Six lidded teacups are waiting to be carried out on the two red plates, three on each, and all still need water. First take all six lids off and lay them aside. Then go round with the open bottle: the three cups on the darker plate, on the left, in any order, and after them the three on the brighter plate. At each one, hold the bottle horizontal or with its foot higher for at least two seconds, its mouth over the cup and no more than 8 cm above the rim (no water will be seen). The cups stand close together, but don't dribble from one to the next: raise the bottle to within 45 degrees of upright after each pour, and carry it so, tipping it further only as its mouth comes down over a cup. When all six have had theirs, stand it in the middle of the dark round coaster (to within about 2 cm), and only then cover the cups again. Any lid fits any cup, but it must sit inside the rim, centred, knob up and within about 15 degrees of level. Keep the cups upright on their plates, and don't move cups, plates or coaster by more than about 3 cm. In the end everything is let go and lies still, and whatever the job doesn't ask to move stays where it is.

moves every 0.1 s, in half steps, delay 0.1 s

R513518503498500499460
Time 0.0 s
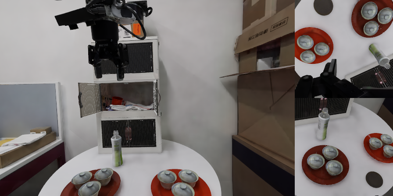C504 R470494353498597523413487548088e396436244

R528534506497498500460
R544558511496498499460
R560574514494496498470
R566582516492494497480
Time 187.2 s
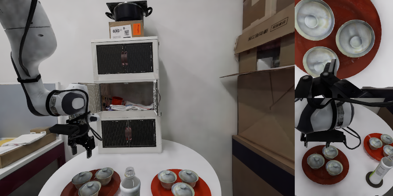C504 R419580397500600501407499536087e413434314

R500488474
R500486477
R500486480
R501486486
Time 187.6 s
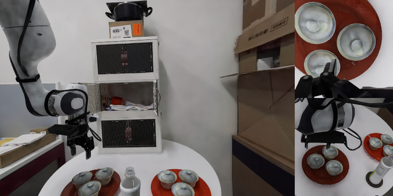C504 R419580395500600500407500536087e412433312

R502490491
R501496496
hold
R502504501
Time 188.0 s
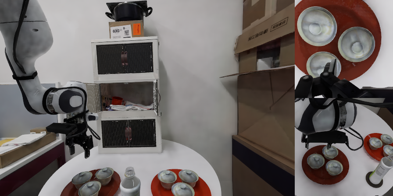C504 R419578393500600500407500536087e412432310

R502504504
R502504504
R502504504
R502504504
R499504504
R499504504
R499504504
R499504504
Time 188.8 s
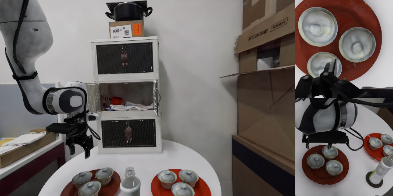C504 R419578393500600500407500536087e412432310

R501502506
R501502506
R501500506
R501500506
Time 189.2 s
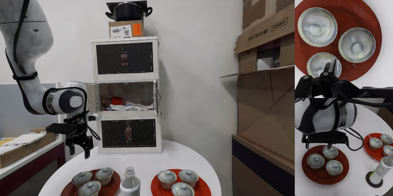C504 R419579393500600500407500536087e412432310

hold
hold
hold
hold
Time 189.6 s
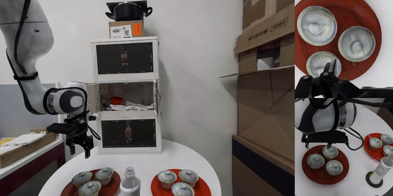C504 R419579394500600500407500536087e412432310

hold
hold
hold
hold
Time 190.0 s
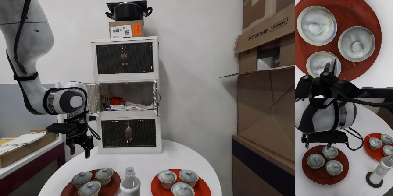C504 R419579394500600500407500536087e412432310

hold
hold
hold
hold
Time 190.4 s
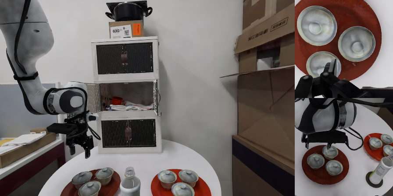C504 R419579394500600500407500536087e412432310

hold
hold
hold
hold
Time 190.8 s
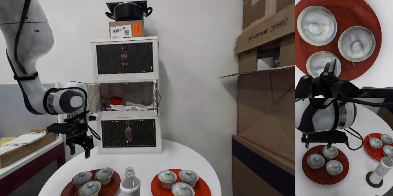C504 R419579394500600500407500536087e412432310

done
